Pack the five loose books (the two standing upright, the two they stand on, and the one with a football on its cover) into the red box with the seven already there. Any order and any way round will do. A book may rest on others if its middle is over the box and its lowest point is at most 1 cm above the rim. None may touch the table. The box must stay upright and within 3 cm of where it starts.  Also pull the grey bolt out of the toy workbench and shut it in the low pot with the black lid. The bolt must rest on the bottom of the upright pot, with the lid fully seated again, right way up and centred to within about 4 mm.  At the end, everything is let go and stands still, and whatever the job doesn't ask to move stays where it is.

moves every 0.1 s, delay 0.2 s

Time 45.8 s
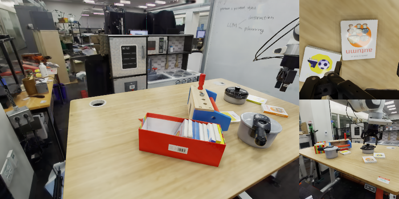C527 R668572422490599488453484413088e686466317

R505499498499498497500
R505499498499499497500
R506500497499499497500
R506500497499499497500
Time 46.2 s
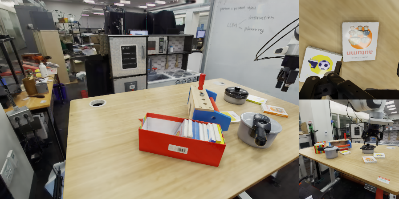C527 R668572422490599487455484412088e686466317

R506500498499499497500
R504499498
R502499499
hold
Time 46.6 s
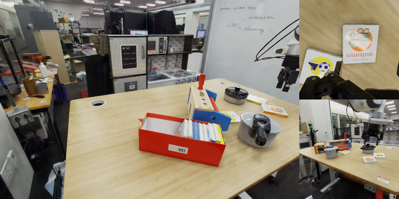C527 R670572421492599487456484412088e686466317

hold
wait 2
R500515500
R500530500
R500544500
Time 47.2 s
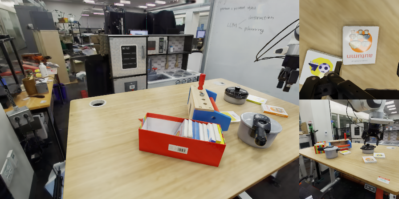C527 R670572421493599486456485411088e687466317

R499554501
R498554502
R497549502
R497541503
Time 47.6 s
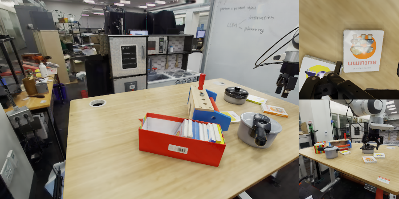C527 R671581420493599485457484411088e690469320

R497534503
R498528503
R498524502
R498519501
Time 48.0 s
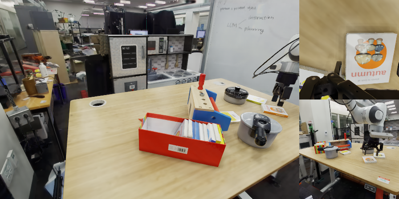C527 R671593421492598485457483412088e693473324

R498516500
R497512499
R497510498
R496509495
